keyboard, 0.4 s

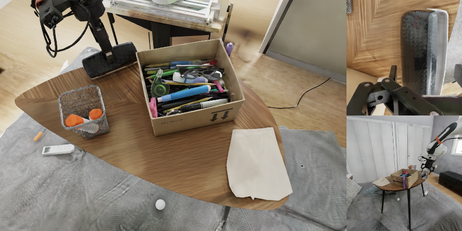R -189 499 444, 15 95 -26, -42 30 86, 81. Camera 552, 0 90 44, 100 0 0

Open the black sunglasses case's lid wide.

> d8 r10 s16 k2 l1 x53
